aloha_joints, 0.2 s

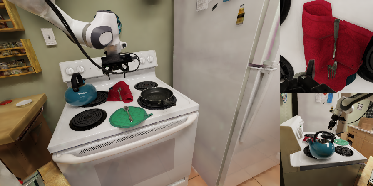R joints 4 -1 12 -122 15 137 -46, 580 196 162, 20 24 -95, -78 63 0, 85. Camera 108 -381 394, 68 59 -43, 62 -78 -9
[0.063, -0.014, 0.214, -2.122, 0.266, 2.383, -0.805, 0.96]

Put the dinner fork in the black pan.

[0.081, 0.054, 0.226, -2.155, 0.399, 2.558, -0.907, 0.50]
